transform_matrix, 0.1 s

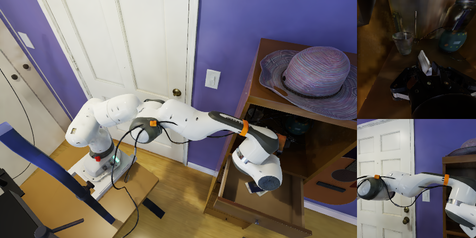R 702 465 -360, -18 89 -42, 98 21 4, 50. Camera 651 -211 404, -37 53 -76, 82 57 0
matrix: -0.125 0.976 -0.176 0.702 0.405 0.212 0.889 0.465 0.906 0.040 -0.422 -0.360; gripper: 0.050

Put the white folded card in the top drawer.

matrix: -0.129 0.980 -0.154 0.704 0.392 0.193 0.899 0.466 0.911 0.056 -0.409 -0.355
